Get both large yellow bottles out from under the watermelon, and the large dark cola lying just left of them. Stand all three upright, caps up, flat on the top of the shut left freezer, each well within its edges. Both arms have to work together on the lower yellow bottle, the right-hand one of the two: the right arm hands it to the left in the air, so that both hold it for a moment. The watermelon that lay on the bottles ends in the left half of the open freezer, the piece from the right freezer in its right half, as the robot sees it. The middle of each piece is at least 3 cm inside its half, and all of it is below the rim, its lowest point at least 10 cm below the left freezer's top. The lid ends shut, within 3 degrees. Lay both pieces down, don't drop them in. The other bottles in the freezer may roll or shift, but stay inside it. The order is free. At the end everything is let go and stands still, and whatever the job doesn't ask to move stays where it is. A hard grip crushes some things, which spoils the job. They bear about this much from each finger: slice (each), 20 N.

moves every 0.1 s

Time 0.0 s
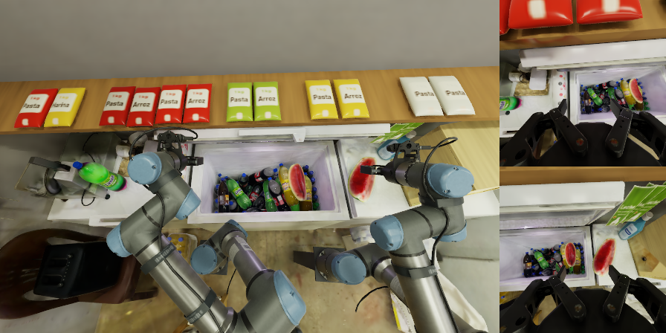C568 R610677322503588547600499497088 L427674333500587549600502496088

R497514499498500501493 L508508497498505501500
R495527498496499502493 L515517494496511502500
R490551495493499503479 L530533489493521503500
R488565494492498503486 L537542486491527504500
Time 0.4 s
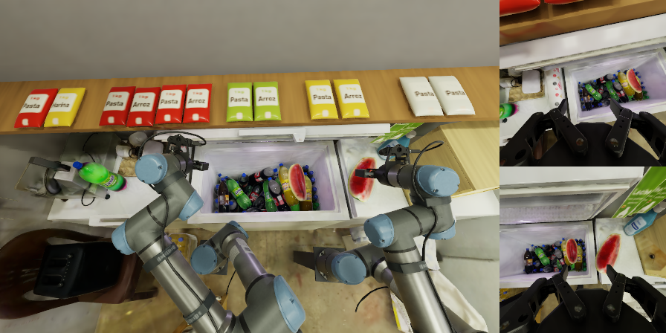C568 R608686322500590543600501498080 L432679331504589545599504483088

R485578493490498504471 L546550482489532505500
R484580493490498505484 L547552481488533506500
R484582493489498505470 L549554484489534506500
R484582493490498505484 L549555487490535506500
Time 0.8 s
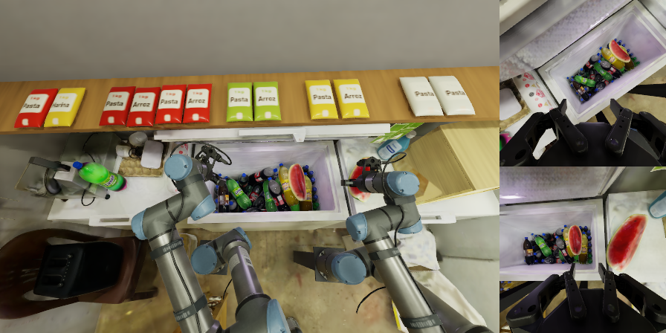C568 R602719319493595529600507500044 L452701324514596525579505439088

R484583494490498504474 L550557491491535507490
R484583494490498503487 L550558493492535507490
R485580496491498503481 L550560498494535508479
R485577497492498503492 L550560501495536507488
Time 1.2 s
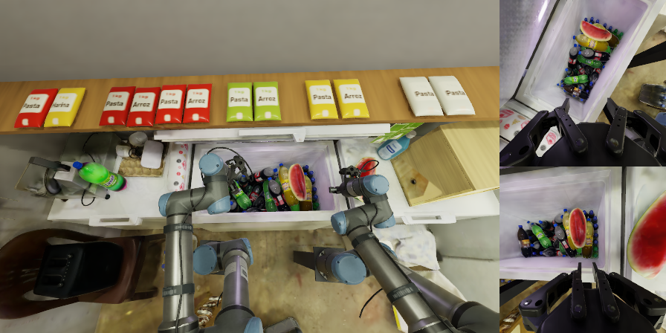C568 R597746317489598518599511501025 L468719322513598512549504413078

R486573499493498502488 L551562506497536508475
R487570499494498501495 L551562509498536508485
R487568500494498501493 L552563512499536508471
R487569500495498501500 L552562513499536507483
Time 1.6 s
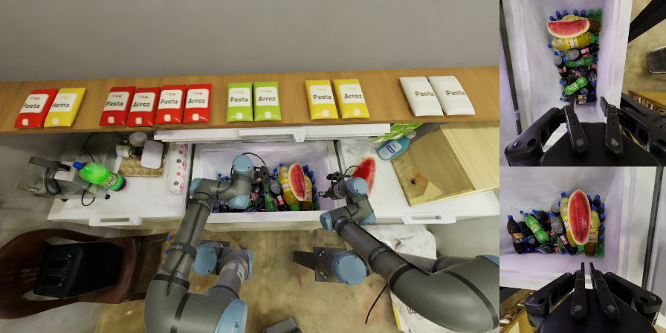C568 R591776317486599509599514503011 L489745325505600504499504400046

R486569502495498500500 L553563517500536507472
R487569502495498500500 L554562520501536507485
R487569502495498500500 L557560528502535507478
R487569502495498500500 L559557533502533507489
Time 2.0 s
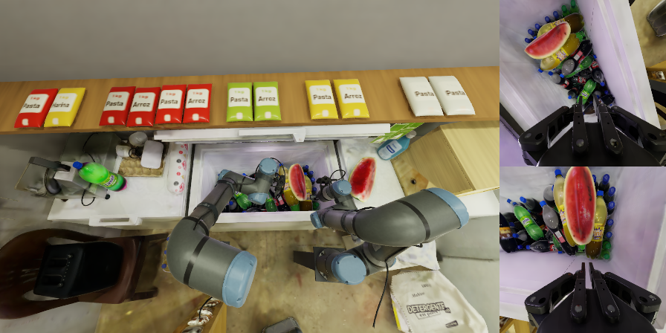C568 R587798318486599504599514505010 L507765332499600504459503409025

R486567503496498499500 L560553541503530507486
R487566504496498499500 L559550544504528507494
R490552503497499500500 L558545550505525506494
R493540502497499500500 L559543553505524506500
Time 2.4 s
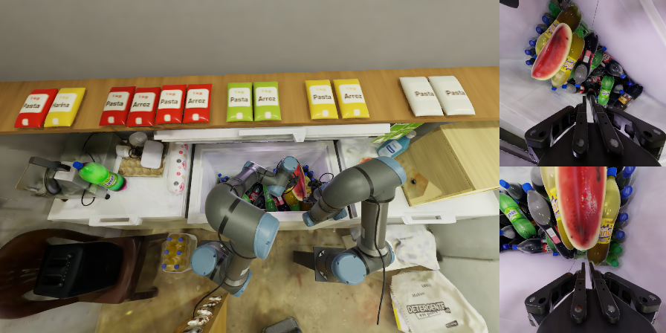C568 R582823319486599498599514506010 L531785351492599512426502433010

R496519501 L559540556505522505500
R498509500 L558539556505521505500
L555540556505521503500
L553542555505521501500
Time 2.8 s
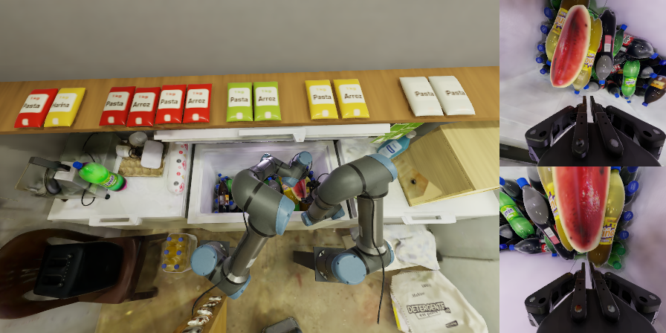C568 R581826319486599497599514507010 L552800372491597521411502455009

L545542549505520497500
L539541544504519495500
L533542540503519493500
L530543540503519492500
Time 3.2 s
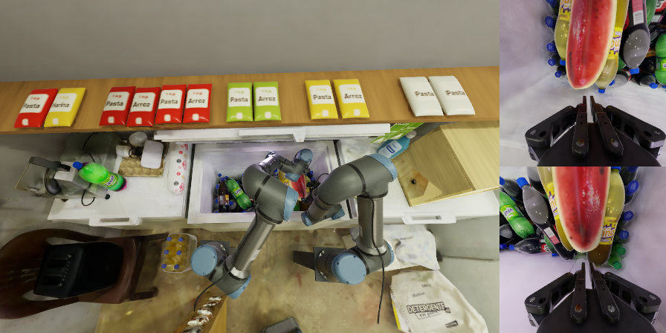C568 R581826319486599497599514507010 L567815388504596526403510479009

L523537532502516492500
L518530526502513493500
L509516514501506496500
L504508506
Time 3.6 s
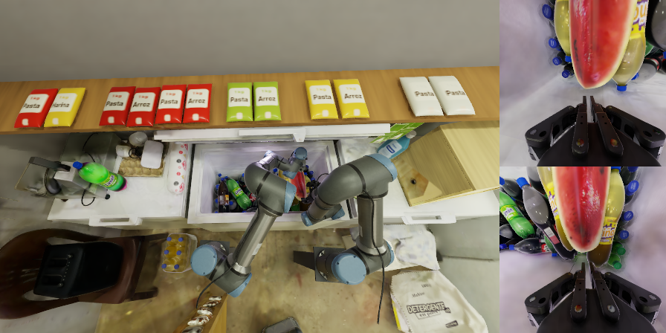C568 R581827319486599497599514507010 L573824396515595527402517493009

hold
hold
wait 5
R499508497501501501500 L501511501499502498500
R498516493502501502500 L503522503498503495500
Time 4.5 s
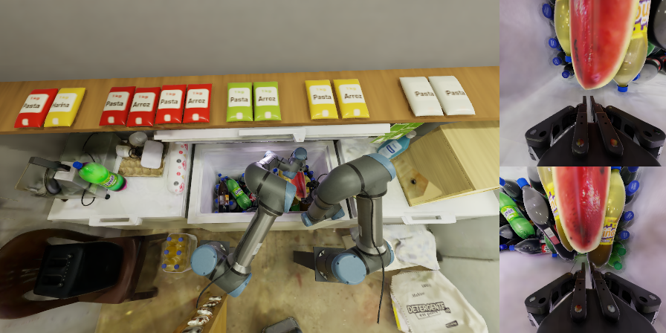C568 R581827319486599498599514507010 L573825397516595527402518493009

R497520492 L504527504499503493500
R498518494501501501500 L505524505500502492500
R498515498501501500500 L505521504500501492500
R498515500502501500500 L505521504499501492500
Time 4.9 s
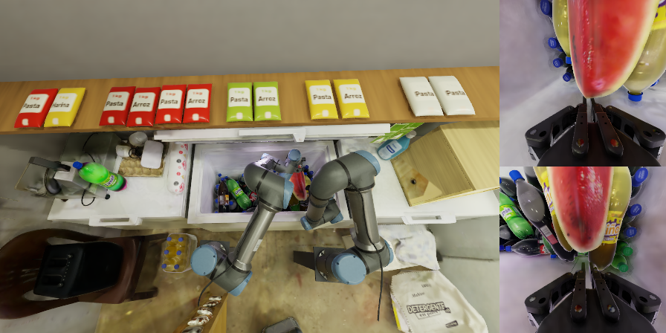C568 R580835317484599500599516505010 L575835398527593525404529496009

R497514501 L504513499496501493500
R498515501502500500500 L503507494494502493500
R498513501 L502503489492502494500
R499511502502500500500 L502502488493503494500
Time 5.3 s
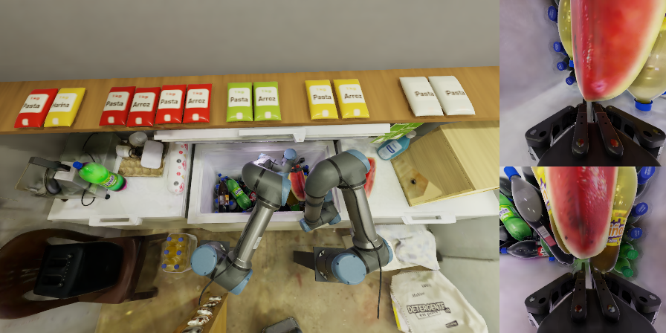C568 R579839317484599502599516506010 L577838397534592520407536496009

R499506503 L502502488492503494500
R500503503 L503502488492503494500
R500500504501501500500 L503502489492502494500
R500500504 L503502490493502494500
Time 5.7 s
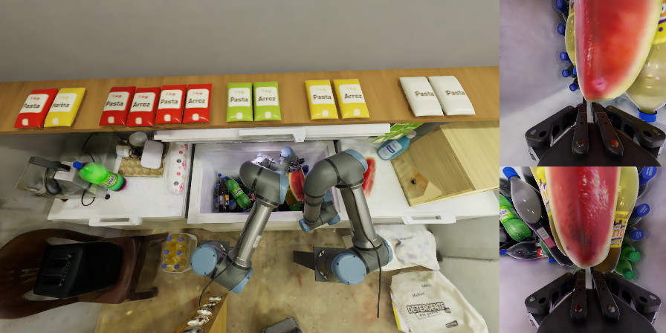C568 R579841318484599503599516505010 L578838393543590509410543495009

R501500503 L501502494496502496500
R501500503 L500502495
R500499503 L500502496
R500499503 L500502496
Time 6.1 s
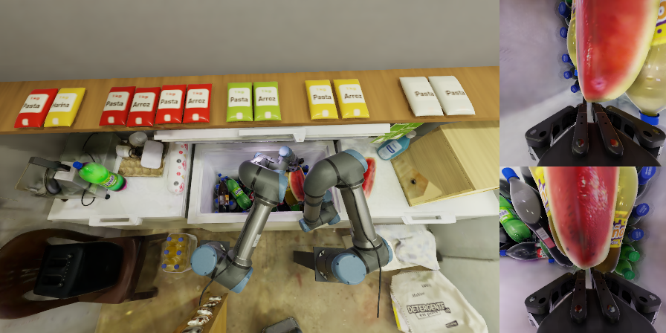C568 R579841318484599503599516505010 L578838393545589507411545495009

R500499503 L500502496
R500499503 L500502496
R500499503 L500502497
R500499503 L500502497
R500499504 L500501496
R500499504 L500501496
R500497504 L500500496
R500496504 L500499496
R500493504 L501496496
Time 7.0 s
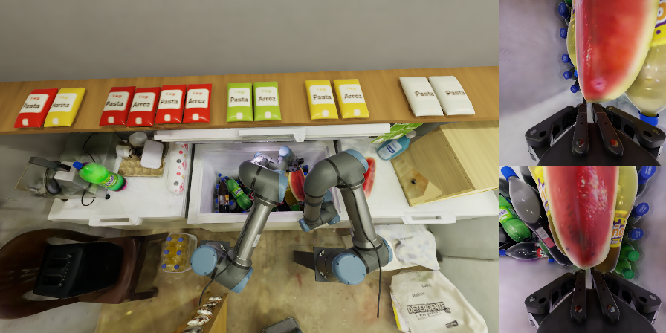C568 R579841318484599502599516505010 L578838393545589507411545495009

R499492505 L501494496
R499490505 L501491497
R499489505 L501490497
R499492505 L502493497
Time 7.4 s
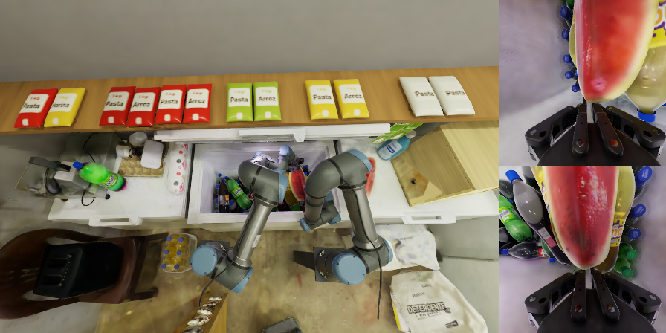C568 R579838318484599502599515505010 L577836392545589506411545495009

R499495505 L502497497
R499498504 L502499497
R499498504 L502499497
R499498504 L502499497
R499498505 L502499497
R499498505 L502499497
R499498505 L502499497
R500498504503498500500 L499498497499499500500
R501498504503497499500 L497498497499498501500
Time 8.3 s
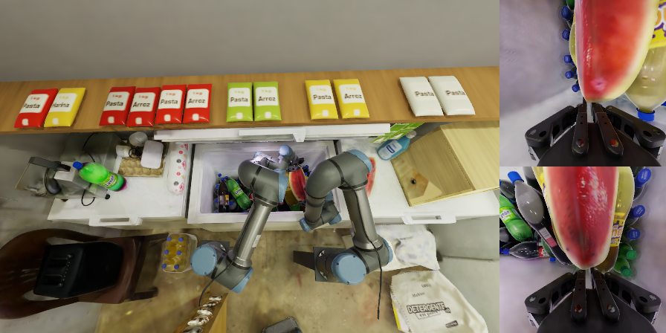C568 R579837318484599503599515506010 L577835392544589506411545494009

R504497504503495498500 L491497496498495502500
R506497504503493497500 L488496496498493503500
R508496505504490496500 L483494495498491503500
R509495506505488495500 L481493495498490504500
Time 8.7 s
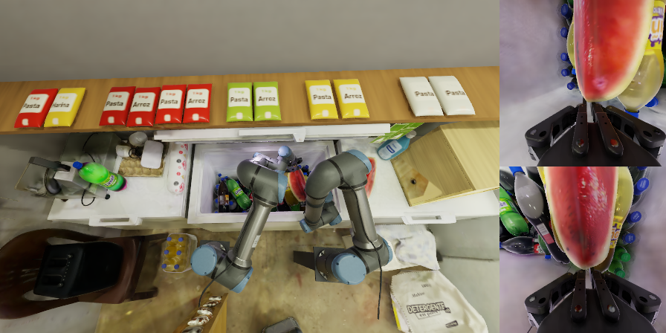C568 R582837318488599504598511516010 L572834391540591509410541485009

R508494506506488495500 L478491493497489504500
R506493506506488496500 L477491492497489505500
R503492506506488499500 L473488490497488506500
R500491505505487501500 L471486489498487508500
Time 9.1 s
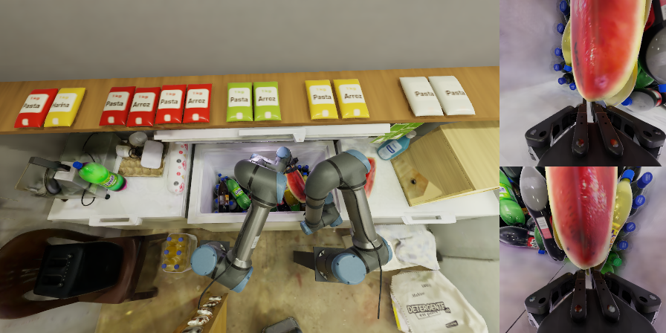C568 R584836318492599508595505530010 L564832389533594511411535472009

R498489506504488503500 L470483488498487509500
R497488506504488503500 L470483487498488509500
R496488506504488503500 L469483485497488508500
R493488506505487503500 L466484484496487508500
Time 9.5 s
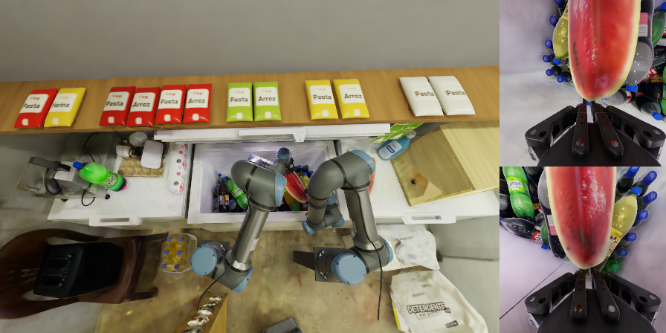C568 R584832319488599510589507545010 L552826385520597513413524457009

R482489507502488504500 L457487485496487507500
R473489507500488504500 L451490485496488506500
R462491506497490504500 L444494487496490503500
R457491506496490504500 L443497488496492501500
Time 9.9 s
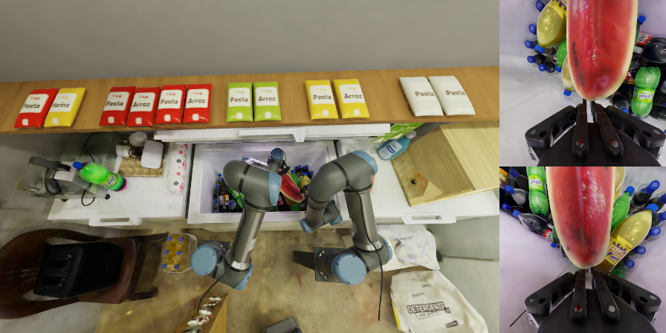C568 R574829320481598506580512558010 L531823380510599510420514441009

R453493506495491504500 L441500489497493500500
R453494506495491504500 L442500490497493500500
R452496506494492504500 L442503491496493501500
R451497506493493505500 L443505492496494501500
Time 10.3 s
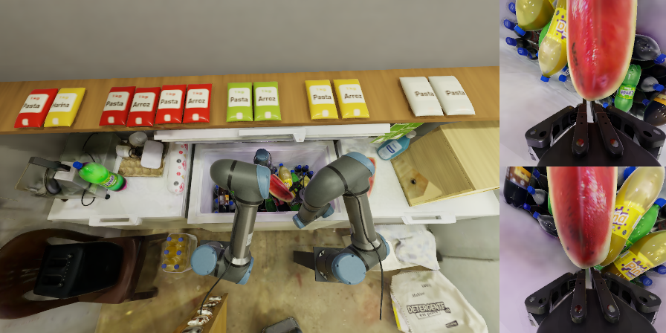C568 R557828321477597495573520565010 L509824377508599506426510433009

R450499505492494505500 L445508494496496501500
R448499505492495505500 L446509495497497501500
R451500505492496504500 L451510497497498501500
R454501504492497504500 L454512497497498501500
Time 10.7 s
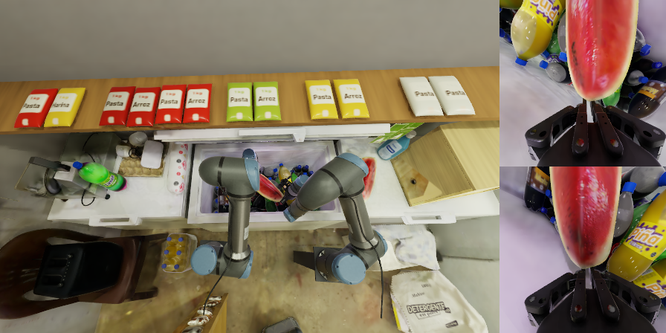C568 R540828322473595483568532567010 L489827376506600503429506430009

R462501504493497503500 L463511497496498500500
R468501503494497503500 L468510496497499500500
R478500503496498502500 L479507496
R483500503498499502500 L484506496498500500500
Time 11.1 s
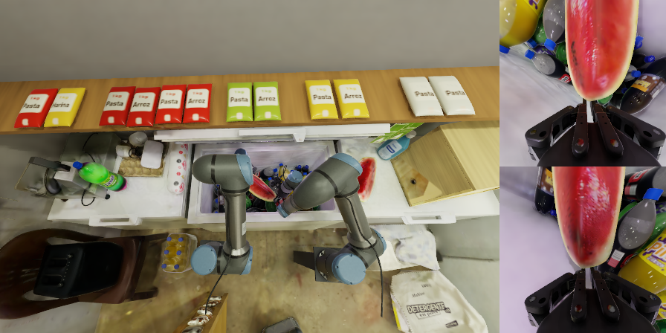C568 R529829322471592475565539566010 L478830376505600501430504429009

R490499503 L493503497
R494499503 L498502497
R497499502 L502501498
R497498503 L502501498
R497498503 L502500499
R498498503 L502500499
R498498503 L502500498
R498498503 L502500498
R498498503 L502500498
R496500503500500501500 L501504498
R495503503499499501500 L500507498
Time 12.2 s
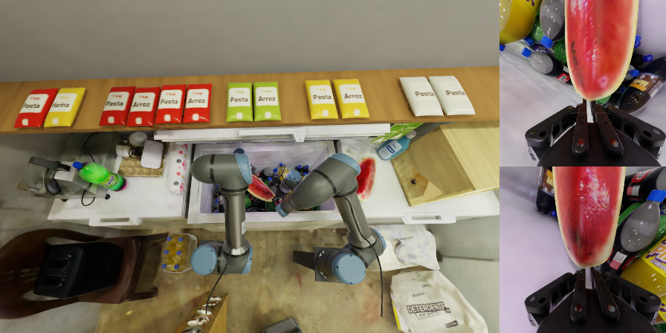C568 R528830322471592474564539566010 L476831376505600499430503428009

R492509504496499502500 L497516499497500500500
R490513505495499502500 L494521499495500500500
R486519505493499503500 L491531499493501501500
R484522505492498504500 L490537499493501501500
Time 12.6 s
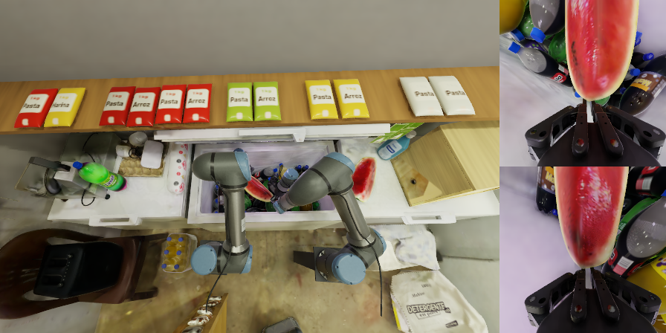C568 R524836322469589466563546563010 L473840376504600494430498429009

R483526505491498504500 L489542499493501501500
R483527505492498503500 L489543499493500500500
R483528503494498501500 L489544497494501498500
R483527502495498500500 L490544497496501496500
